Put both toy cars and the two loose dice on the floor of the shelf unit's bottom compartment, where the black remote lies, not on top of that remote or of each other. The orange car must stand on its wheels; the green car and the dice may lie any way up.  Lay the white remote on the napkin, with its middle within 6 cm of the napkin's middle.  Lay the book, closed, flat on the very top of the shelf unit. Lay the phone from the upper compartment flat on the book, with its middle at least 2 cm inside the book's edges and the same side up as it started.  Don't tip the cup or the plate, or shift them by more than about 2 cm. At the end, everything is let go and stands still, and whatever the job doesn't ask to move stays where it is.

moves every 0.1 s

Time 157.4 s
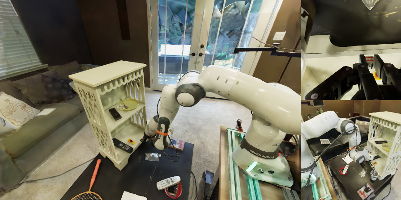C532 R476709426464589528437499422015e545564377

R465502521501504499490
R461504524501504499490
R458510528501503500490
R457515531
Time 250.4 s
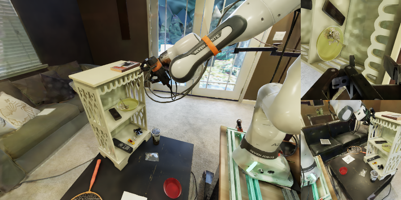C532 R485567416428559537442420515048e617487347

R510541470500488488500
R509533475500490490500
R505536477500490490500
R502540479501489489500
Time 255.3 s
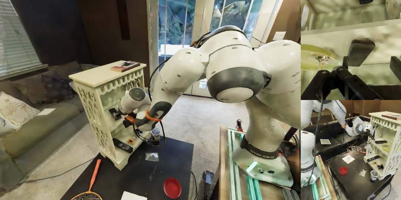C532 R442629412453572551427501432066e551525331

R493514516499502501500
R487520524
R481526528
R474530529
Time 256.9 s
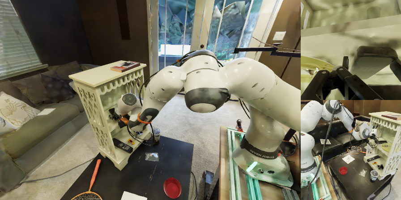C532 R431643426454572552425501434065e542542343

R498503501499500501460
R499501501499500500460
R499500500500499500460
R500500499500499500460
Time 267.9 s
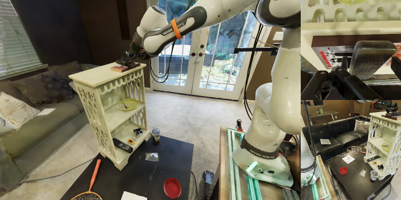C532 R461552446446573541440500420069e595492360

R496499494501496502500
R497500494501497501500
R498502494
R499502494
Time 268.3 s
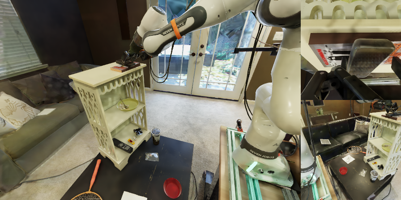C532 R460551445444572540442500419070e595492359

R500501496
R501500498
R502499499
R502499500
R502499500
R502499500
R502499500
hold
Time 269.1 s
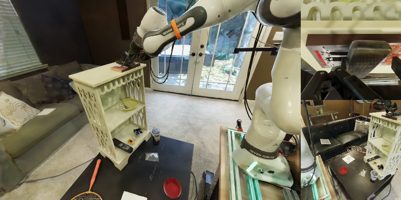C532 R460552445443572540442500418070e595492359

hold
hold
hold
R509491494
R518480487
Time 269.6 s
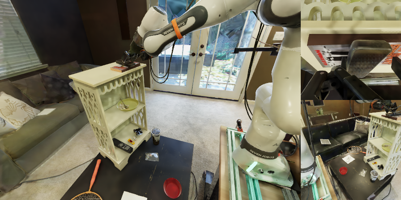C532 R461551444443572540442500418070e596492359

R529464479
R538452473
R537442475499500498510
R532436479499501498509
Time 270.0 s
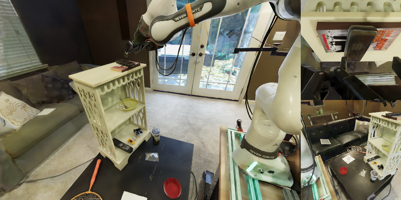C532 R468536438441571539444499417076e607489355

R522444488499502498513
R512453495500502497505
R504473501500502497500
R499488505500502497500
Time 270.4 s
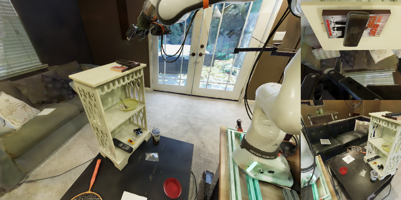C532 R473522435440570538444498417084e614488352

R497498506500502496500
R497502506500502496500
R497501506500502497500
R496500506501502497500
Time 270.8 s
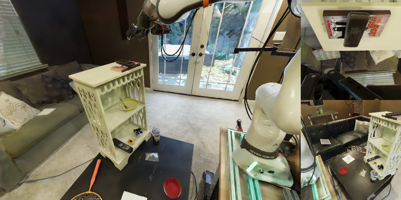C532 R474522435441571538444499417084e614488352

R496499506501502498500
R496499505
R497500503
R499500502
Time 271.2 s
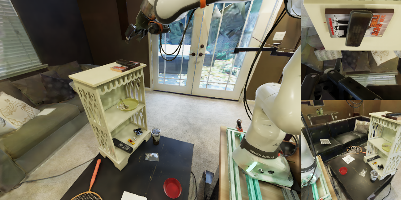C532 R473522436443572540443500418084e612488352

hold
hold
hold
hold
hold
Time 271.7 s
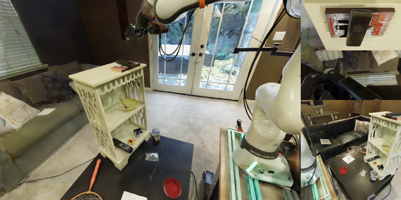C532 R472522437443572540442500418084e611488353

R501500498
R501500498
R501500498
hold
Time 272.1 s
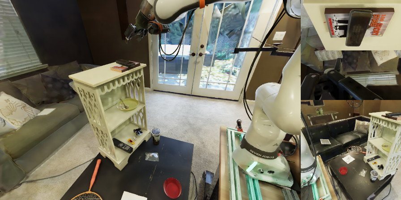C532 R472522436443572540442500418084e611488353

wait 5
R501501499
R501502499
hold
hold
hold
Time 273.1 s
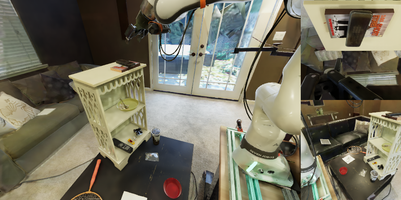C532 R473522436443572540442500418084e612488352

hold
hold
hold
hold
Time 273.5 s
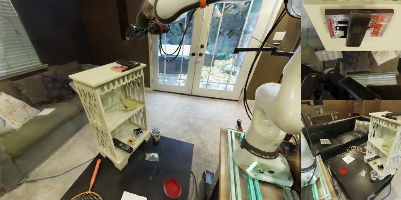C532 R473522436443572540443500418084e612488352

hold
hold
hold
hold
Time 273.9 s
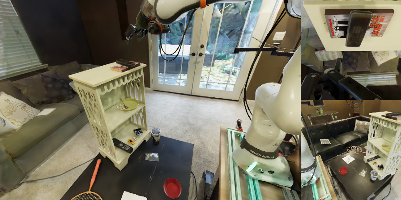C532 R473522436443572540443500418084e612488352

done
